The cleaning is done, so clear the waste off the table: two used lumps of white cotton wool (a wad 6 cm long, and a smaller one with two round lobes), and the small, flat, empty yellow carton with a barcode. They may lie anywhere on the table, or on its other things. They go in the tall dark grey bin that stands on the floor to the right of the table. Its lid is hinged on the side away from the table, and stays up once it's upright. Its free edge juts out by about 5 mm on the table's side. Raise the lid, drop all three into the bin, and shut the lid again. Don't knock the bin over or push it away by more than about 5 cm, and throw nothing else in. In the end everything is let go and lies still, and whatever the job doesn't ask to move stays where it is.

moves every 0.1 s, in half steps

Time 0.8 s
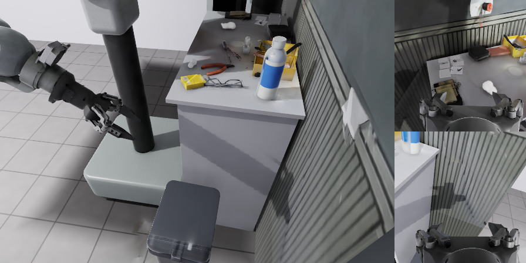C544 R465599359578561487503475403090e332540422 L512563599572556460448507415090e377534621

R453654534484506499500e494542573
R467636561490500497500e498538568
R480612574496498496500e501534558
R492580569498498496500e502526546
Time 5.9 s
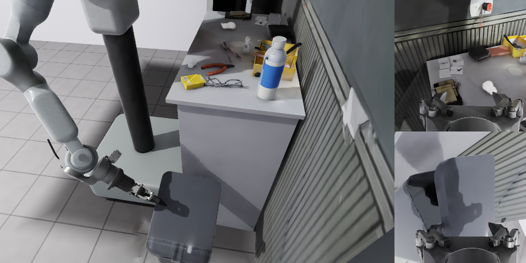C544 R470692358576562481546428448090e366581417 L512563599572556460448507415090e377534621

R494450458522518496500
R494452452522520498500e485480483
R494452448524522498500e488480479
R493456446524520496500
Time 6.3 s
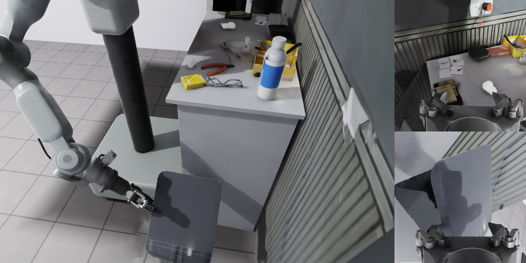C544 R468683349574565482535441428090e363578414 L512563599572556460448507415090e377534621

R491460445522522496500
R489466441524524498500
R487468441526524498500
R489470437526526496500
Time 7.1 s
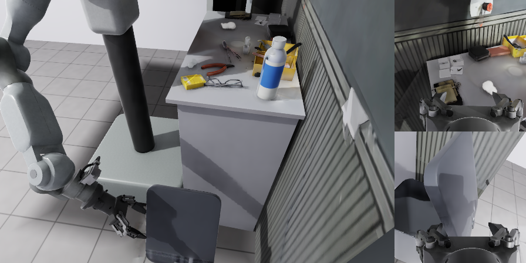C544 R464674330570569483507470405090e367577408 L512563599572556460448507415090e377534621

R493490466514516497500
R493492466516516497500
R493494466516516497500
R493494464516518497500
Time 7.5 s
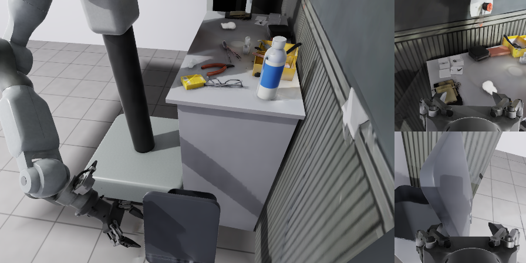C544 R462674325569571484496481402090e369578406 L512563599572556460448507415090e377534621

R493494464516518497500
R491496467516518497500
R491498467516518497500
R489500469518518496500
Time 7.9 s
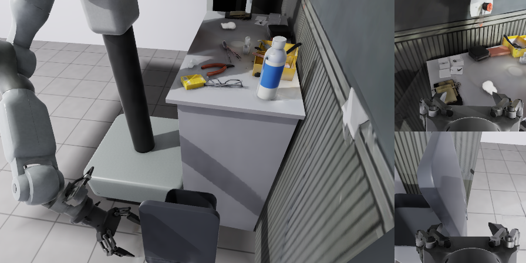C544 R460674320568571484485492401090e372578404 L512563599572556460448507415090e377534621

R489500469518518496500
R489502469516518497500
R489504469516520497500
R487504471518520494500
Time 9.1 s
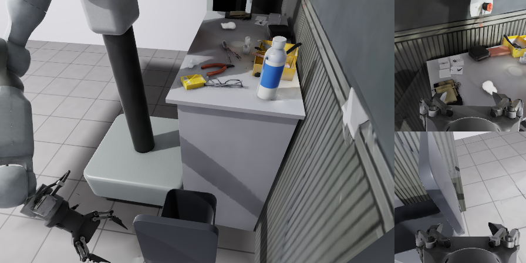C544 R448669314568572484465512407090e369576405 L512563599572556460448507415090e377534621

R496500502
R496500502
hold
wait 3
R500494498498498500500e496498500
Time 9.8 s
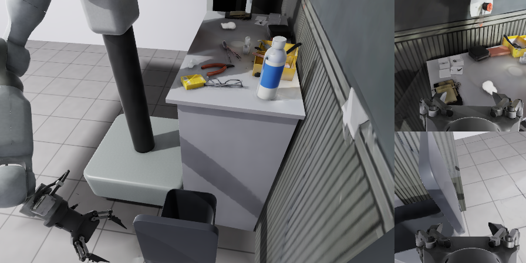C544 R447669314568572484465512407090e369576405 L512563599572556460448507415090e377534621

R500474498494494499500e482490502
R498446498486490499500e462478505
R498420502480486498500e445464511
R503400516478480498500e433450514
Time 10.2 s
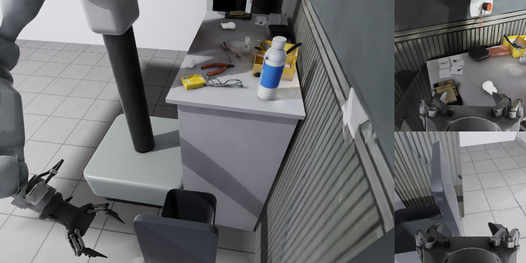C544 R448659314570569482471505405090e363573406 L512563599572556460448507415090e377534621

R509386533476474498500e425438514
R521374554476470498500e423426515
R527374578478468498500e423414515
R535378599480466498500e429408514
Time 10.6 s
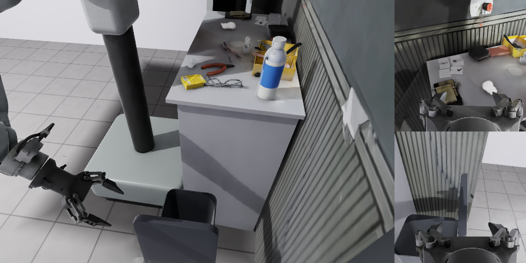C544 R453631327576564486492488401090e347557409 L512563599572556460448507415090e377534621

R536388617484464497500e437404513
R537402627488464497500e449406512
R533418628492468499500e459414510
R528434616494474499500e469424509
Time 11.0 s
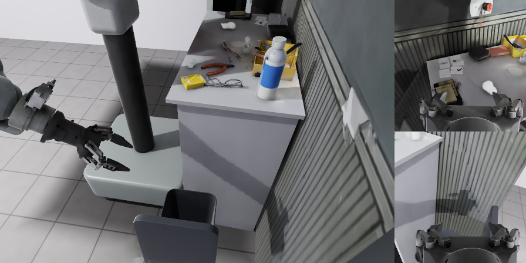C544 R461612351579561499514480403090e337540411 L512563599572556460448507415090e377534621

R520452593496480498500e478440506
R509476559500488500500e488464503
R502492524e496484500
R498498504
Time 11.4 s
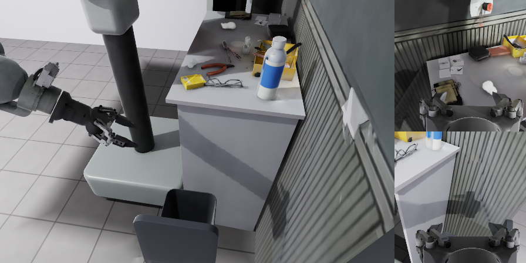C544 R463607361580560505521480404090e335533412 L512563599572556460448507415090e377534621

hold
hold
hold
R508490495498500500500e501492494
R523468488494502501500e504470480
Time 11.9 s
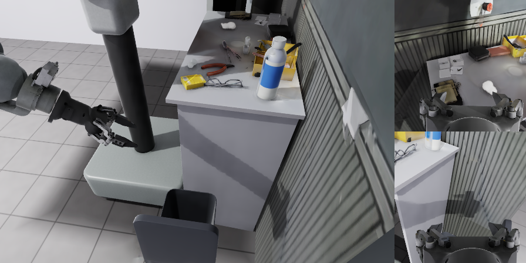C544 R463606360580560503520479404090e335531410 L512563599572556460448507415090e377534621

R549440482490502501500e512444457
R578420491490500501500e525420436
R602416515490498501500e541402418
R619430552492496505500e560394408
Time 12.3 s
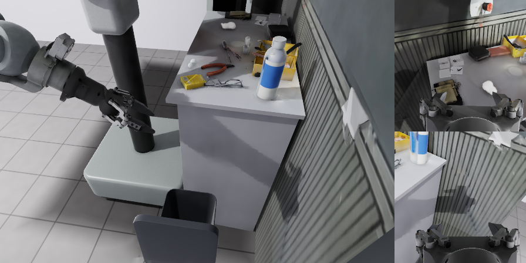C544 R476592357580559496516473405090e339519401 L512563599572556460448507415090e377534621

R625456598499492510500e582396403
R618488640505488514500e604410399
R596524678512486519500e618430403
R562556703516486525500e627452411
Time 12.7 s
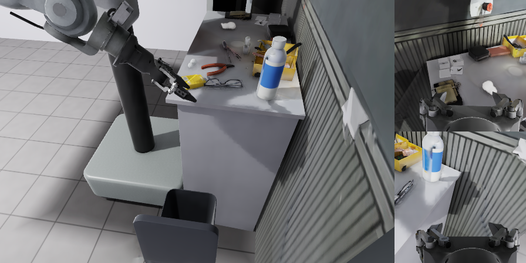C544 R500588383574567500520478404090e359501381 L512563599572556460448507415090e377534621

R527570717516484527500e626478421
R490576714517484529500e619500434
R465570698519484529500e604516449
R452556667516486527500e585526461
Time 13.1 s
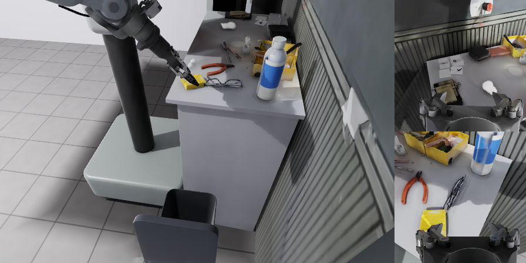C544 R498601420560579513530494405090e380499370 L512563599572556460448507415090e377534621

R455540626512490521500e562526473
R469522581507492511500e539520485
R485510537502496504500e516510495
R497502508
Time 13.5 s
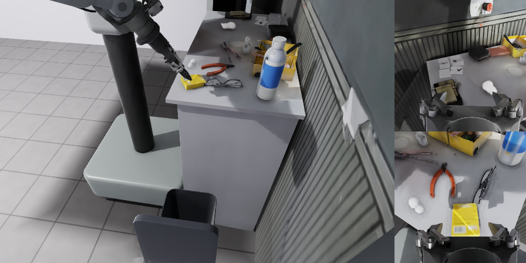C544 R493604433554582518533499406090e387503366 L512563599572556460448507415090e377534621

R498500504
hold
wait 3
R510514503500498500494
R518526504500498500494
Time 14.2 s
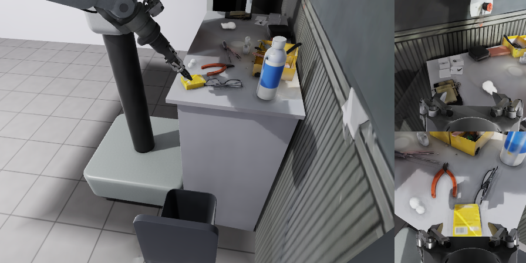C544 R494606433553582519534499406087e389504366 L512563599572556460448507415090e377534621

R520530504500500502495
R515524507
R513518507
R510516503
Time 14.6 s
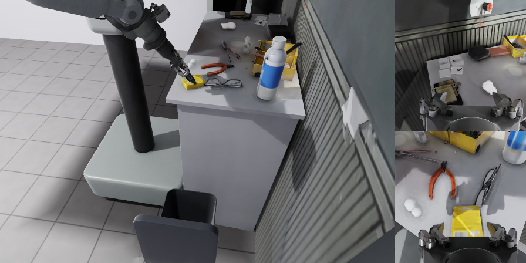C544 R497610434553583519534500406084e393509364 L512563599572556460448507415090e377534621

R508514501
R506512499
R506512499
R506512499
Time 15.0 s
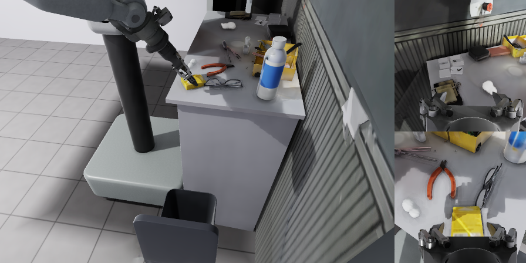C544 R499612435553583519534500406084e395511364 L512563599572556460448507415090e377534621

R508510499
R506508499
R504504498
hold
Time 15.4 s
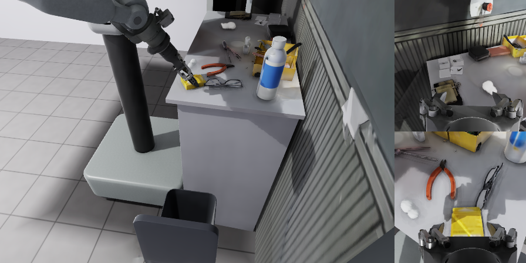C544 R500613435553583519534500406084e397513363 L512563599572556460448507415090e377534621

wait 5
R500500500500500498494
R500500500500500498494
R496502500500500500488
R500500500500500500488
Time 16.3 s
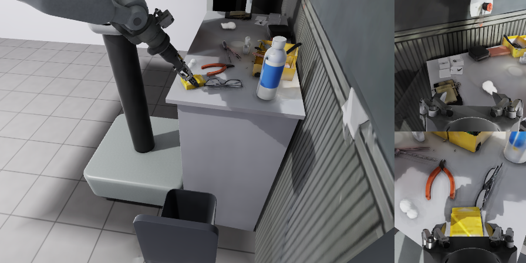C544 R500613435553583519534500406074e397513363 L512563599572556460448507415090e377534621

R500500500500500500488
R500500500500500500488
R500500500500500500488
R500500500500500500488
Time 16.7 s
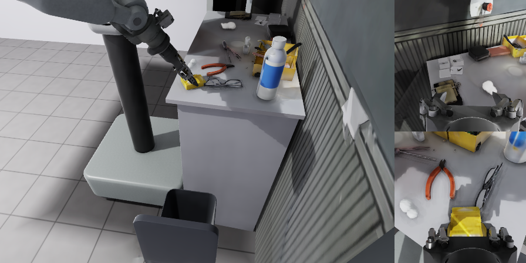C544 R500613435553583519534500406059e397513363 L512563599572556460448507415090e377534621

R500500500500500500488
R500500500500500500488
R500500500500500500494
R500500500500500500494
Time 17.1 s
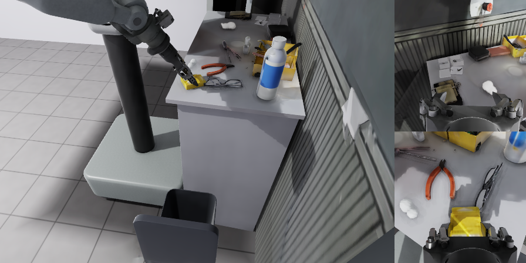C544 R500613435553583519534500406057e396512363 L512563599572556460448507415090e377534621

R500500500500500500494
R500500500500500500504
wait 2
R494454497
R488408495
R499422492
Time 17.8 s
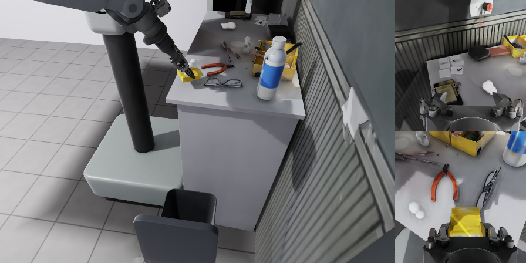C544 R497604435552583519534501406057e392508365 L512563599572556460448507415090e377534621

R507466491
R502494498
R502496500
hold
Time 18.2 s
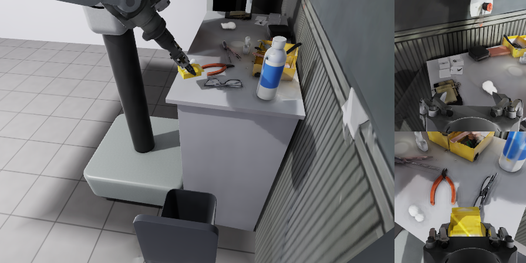C544 R498602434553583519534500406057e389506365 L512563599572556460448507415090e377534621

hold
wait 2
R515474485497498494500e484490505
R544410446486494477500e446466521
R563338398470494460500e399446543
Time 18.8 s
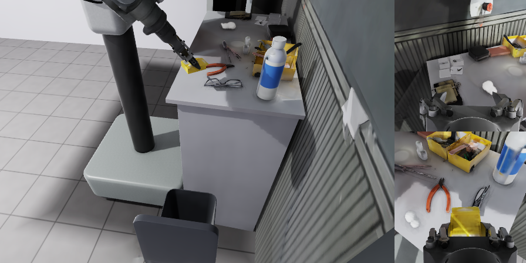C544 R503591429560578517537491408057e383503368 L512563599572556460448507415090e377534621

R553298375460494455500e369446565
R528310381459498461500e370464573
R507368413470502475500e407484558
R498438458485502487500e454496530
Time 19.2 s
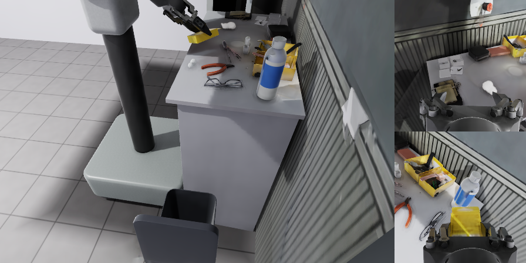C544 R507561411575566502535463414057e364496379 L512563599572556460448507415090e377534621

R499482486496502496500
hold
hold
hold
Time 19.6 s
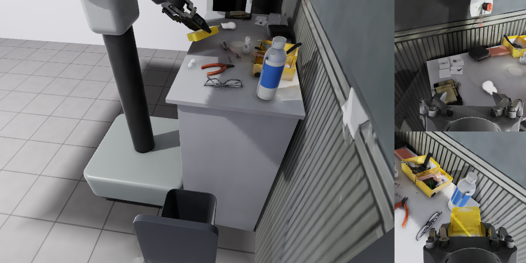C544 R507560410576565501534462414057e363497379 L512563599572556460448507415090e377534621

R505504494e504500498
R516518479504504500500e517504486
R532540457508508503500e538510473
R545570436513512507500e559516461
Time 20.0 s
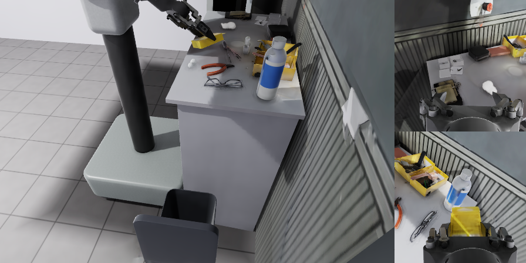C544 R510563406576565501532464412057e365497377 L512563599572556460448507415090e377534621

R553602421515514509500e576524453
R552642409513518515500e592536450
R544680404512520519500e604548449
R528716409510520521500e612562454
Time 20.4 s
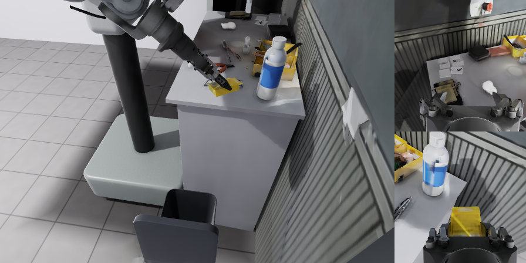C544 R521586387571570497522474406057e381503368 L512563599572556460448507415090e377534621

R504750411504520528500e615574464
R479770421501516530500e616586474
R456776438497512530500e613596486
R429774448491510533500e604602499
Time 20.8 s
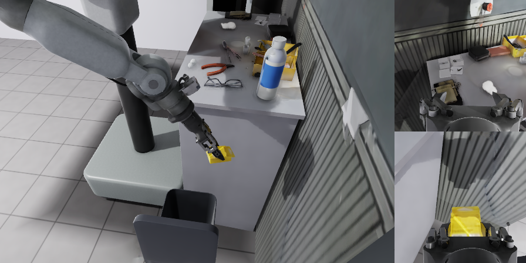C544 R518641367555583487514476404057e405521363 L512563599572556460448507415090e377534621

R410760462487506531500e593606510
R403734474486502529500e582604519
R402702482484498525500e569596526
R415664489486494521500e555586529
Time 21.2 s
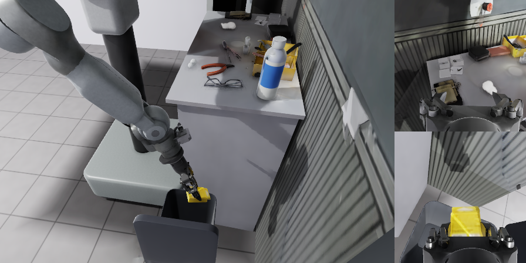C544 R501683360540589477517468407057e420539366 L512563599572556460448507415090e377534621

R426630498487492517500e541572529
R446592499491494511500e528556526
R464556503495496506500e515534517
R484526501e507516507
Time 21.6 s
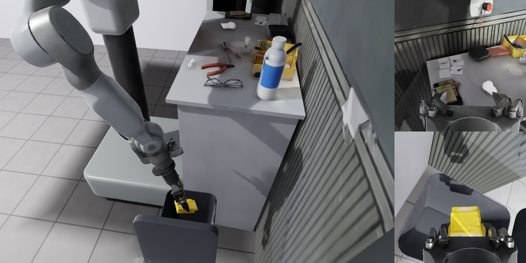C544 R492699360535590473522464409057e425549370 L512563599572556460448507415090e377534621

R494508501
R496504500
R496504500
R496504500
R496502500
hold
R498502500500500502516
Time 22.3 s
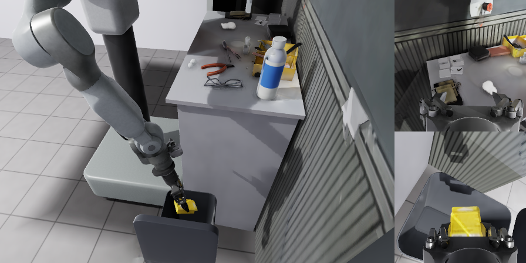C544 R492700360534590473522464409058e425549370 L512563599572556460448507415090e377534621

R498502500500500502516
R500500500500500500512
hold
hold
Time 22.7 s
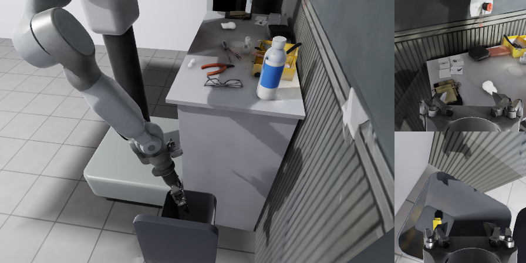C544 R492700360534590473522464409072e425549370 L512563599572556460448507415090e377534621

hold
hold
hold
hold
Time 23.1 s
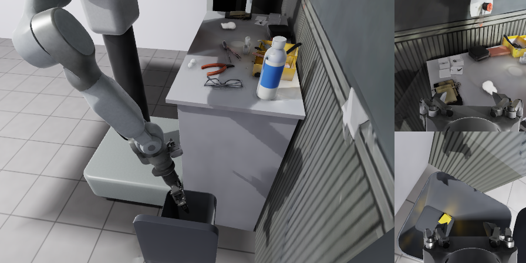C544 R492700360534590473522464409072e425549370 L512563599572556460448507415090e377534621

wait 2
R506490499e498494496
R522464502506502497500e491474489
R549420504514502495500e480446476
R572374502517504490500e465420469
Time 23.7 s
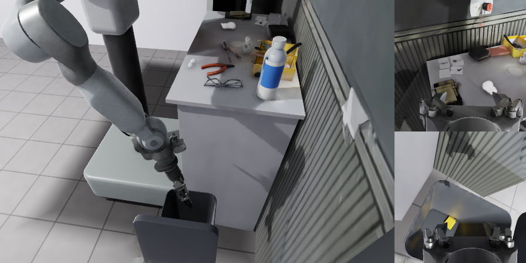C544 R496691362534592479522470407072e422542368 L512563599572556460448507415090e377534621

R585330505521504486500e447402466
R586292523525500484500e427390470
R579260533524496480500e406386480
R565238551524494476500e387392492
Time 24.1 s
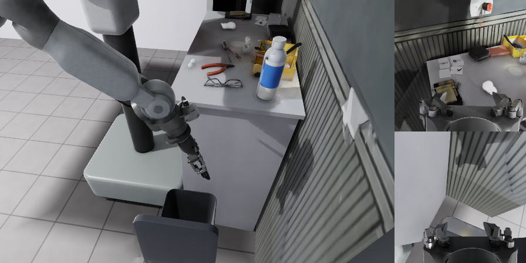C544 R510651370543590497522486403072e408523363 L512563599572556460448507415090e377534621

R538232565522492476500e370406509
R511238579520488478500e364422524
R485256588516486479500e363444536
R466286589512486479500e367464546
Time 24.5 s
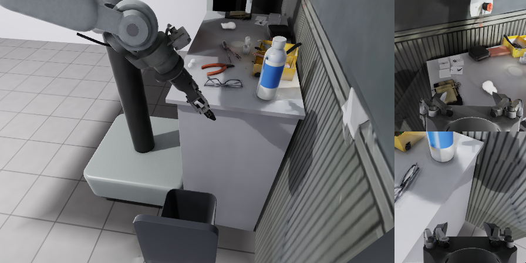C544 R510603388553583514530497405072e384509367 L512563599572556460448507415090e377534621

R451324587509486483500e380482551
R450364575505490488500e402496549
R461404558503492490500e427502540
R475444534501496494500e456504526
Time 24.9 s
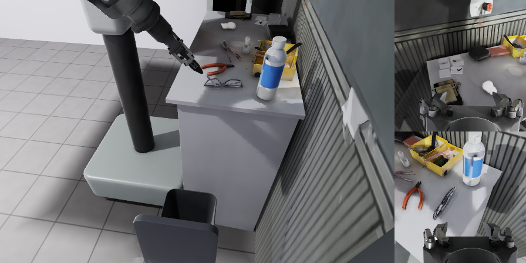C544 R501579403557579522537499407072e366508375 L512563599572556460448507415090e377534621

R489476509e479502512
R498490502
hold
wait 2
R503506516500494500500e509500493
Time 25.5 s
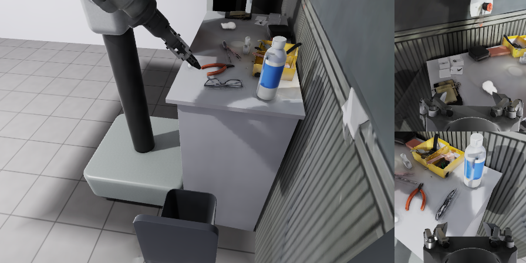C544 R500578404558578522538498407072e366508375 L512563599572556460448507415090e377534621

R511528555498478502500e538504477
R513556609497458506500e578510455
R506578658497440508500e614520444
R490588690497430510500e636530444
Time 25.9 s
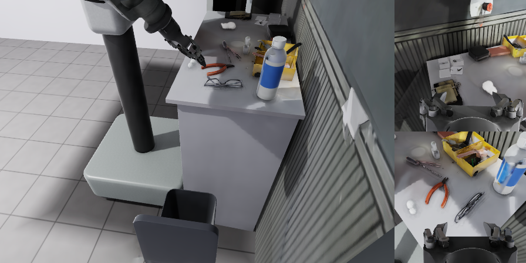C544 R501588424547581535564496423072e380510369 L512563599572556460448507415090e377534621

R471588697499428510500e645538453
R458576688503432506500e636540468
R453558653503446506500e611538482
R460536600502464504500e572526492
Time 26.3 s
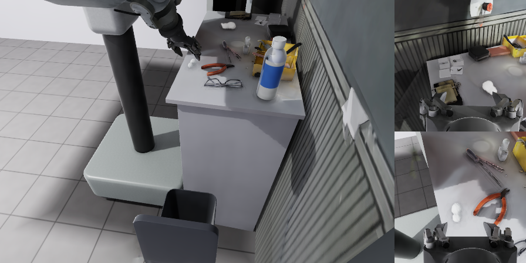C544 R494601456526583549589499454072e402517363 L512563599572556460448507415090e377534621

R480516546502484502500e532512497
R493506513
R498502504
hold
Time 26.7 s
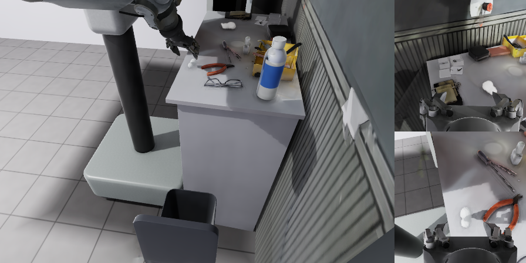C544 R492603459524583551591500458072e406518362 L512563599572556460448507415090e377534621

hold
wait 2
R505516512500500500471
R510528519500500500471
R506534522500498502479
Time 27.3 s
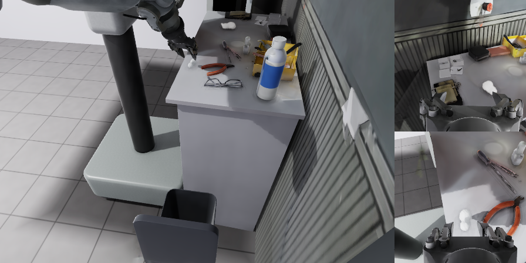C544 R494606461524583551591499458046e409520362 L512563599572556460448507415090e377534621

R501522514500498502495
R503518510
R505518510
R505520510
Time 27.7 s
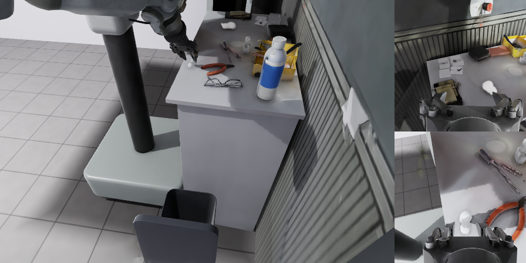C544 R495609463524583551591500458043e413521362 L512563599572556460448507415090e377534621

R501516510
R501514506
R503512506
R503512506
